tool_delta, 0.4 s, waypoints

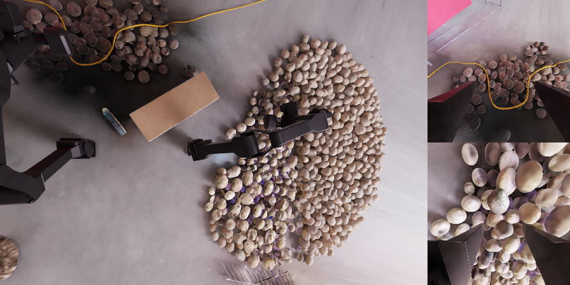R 470 736 43, -1 100 1, 100 1 -9, 56. L -345 582 287, 2 66 75, 100 0 -2, 86. Camera 861, 23 97 -5, 97 -23 0

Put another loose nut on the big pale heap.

R514496501499501497499 L500500500500500500500
